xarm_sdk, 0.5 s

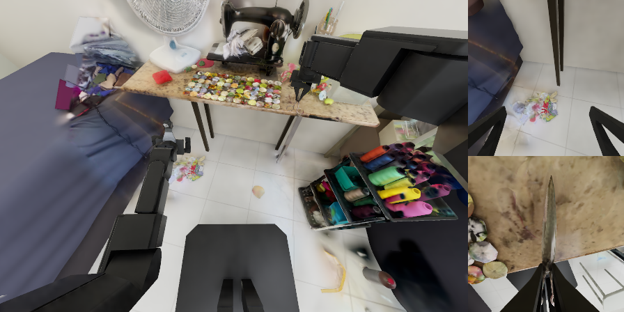R 728 -252 50, -3 -10 -99, -38 -92 10, 11. L 612 280 -83, 84 11 -53, 4 -99 -14, 99. Base. Camera 221 23 429, 51 -1 -86, -1 -100 1
right.set_servo_cartesian([727.5, -251.9, 50.3, 174.1, -0.3, -22.7])
right.set_gripper_position(90)
left.set_servo_cartesian([611.5, 280.3, -83.4, -164.9, -56.5, -10.5])
left.set_gripper_position(845)
base.move(0.0, 0.0, 0.0)

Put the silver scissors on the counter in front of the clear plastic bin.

right.set_servo_cartesian([717.3, -290.9, 52.3, 174.0, 0.1, -2.2])
right.set_gripper_position(0)
